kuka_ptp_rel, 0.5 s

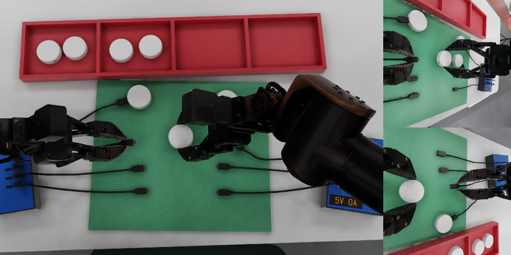R joints -60 -32 79 -86 -28 30 43, 457 19 38, -1 60 -80, 100 2 0, 48. L joints -37 55 -56 -91 25 12 -51, 440 136 50, 9 -74 -67, -99 -12 0, 12. Camera 298 4 842, 21 -1 -98, 1 -100 1

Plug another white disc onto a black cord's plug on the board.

R: PTP_REL {A1 4.55, A2 2.83, A3 -7.05, A4 -6.17, A5 -3.15, A6 13.63, A7 -10.24}
R: GRIP(33.9)
L: GRIP(0.3)
